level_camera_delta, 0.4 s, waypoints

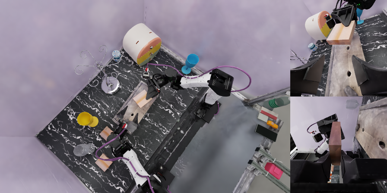R 22 813 231, -84 -1 -55, -1 100 1, 21. L -63 814 151, 52 -1 86, 80 37 -48, 70. Camera 1056, 1 96 28, 100 -1 0

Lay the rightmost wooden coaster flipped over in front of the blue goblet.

R499506501500500498479 L501504501547502579499
